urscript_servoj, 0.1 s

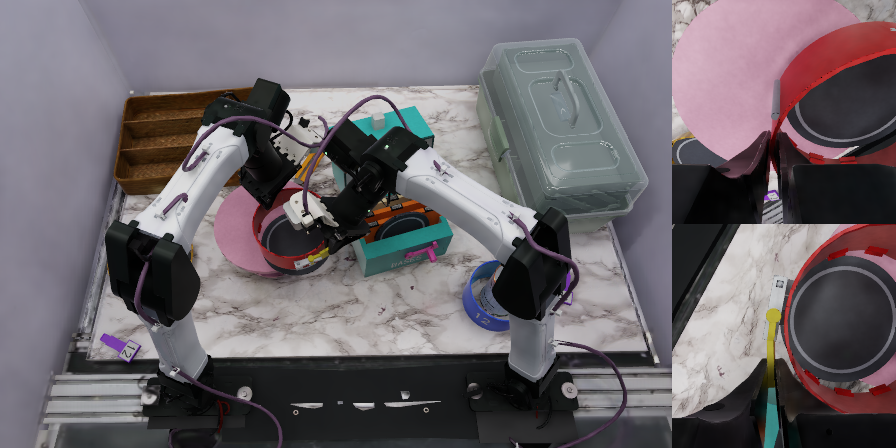R joints 47 111 108 -72 -41 -70, 218 51 191, -36 60 -72, 85 53 1, 5. L joints -23 104 102 -75 7 24, 328 167 181, 17 -19 -97, -73 -68 0, 4. Camera -156 38 956, 48 0 -88, -1 -100 -1
servoj([0.8134, 1.9445, 1.8907, -1.2611, -0.7232, -1.2191]) # right
rq_move(240) # right
servoj([-0.3959, 1.8138, 1.7809, -1.3009, 0.1226, 0.4176]) # left
rq_move(244) # left

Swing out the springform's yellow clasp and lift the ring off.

servoj([0.8088, 1.9514, 1.8968, -1.2671, -0.7656, -1.2330]) # right
rq_move(255) # right
servoj([-0.3945, 1.8135, 1.7819, -1.3033, 0.1250, 0.4344]) # left
rq_move(255) # left
